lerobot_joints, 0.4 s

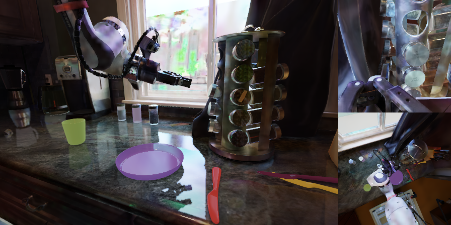R joints -18 9 19 -137 -95 111 -35, 529 -209 209, 28 -92 -29, -96 -28 -2, 74. Camera -36 -393 252, 88 41 -23, 42 -91 -3
{"j1.pos": -17.9, "j2.pos": 8.7, "j3.pos": 18.7, "j4.pos": -137.2, "j5.pos": -95.2, "j6.pos": 110.7, "j7.pos": -34.6, "grip.pos": 88}

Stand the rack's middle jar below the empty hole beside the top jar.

{"j1.pos": -18.0, "j2.pos": 7.9, "j3.pos": 18.1, "j4.pos": -139.8, "j5.pos": -98.3, "j6.pos": 111.2, "j7.pos": -33.8, "grip.pos": 88}
